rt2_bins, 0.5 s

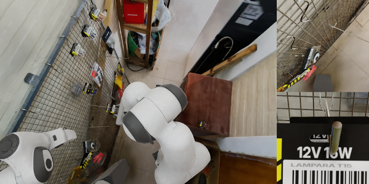R 426 -54 209, 49 68 -55, 81 -59 -1, 40. L 321 233 501, -2 0 -100, 1 -100 0, 78. Camera 169 -118 1219, 29 -13 -95, -44 -90 -2

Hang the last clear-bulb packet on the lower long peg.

0 134 136 125 151 111 127 133 128 128 128 128 128 128 0
